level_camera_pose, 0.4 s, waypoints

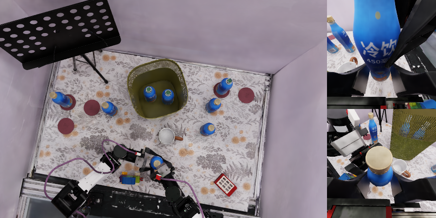R -32 1318 -50, -52 27 81, 84 1 54, 53. L -28 1382 -57, 96 7 -27, -27 1 -96, 52. Camera 1547, 0 99 14, 100 0 0
R492829237448527581584501554053 L493845236596507473473501404052

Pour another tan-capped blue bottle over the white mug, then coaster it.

R491823237449525582585502553013 L493846236596507474474500404012
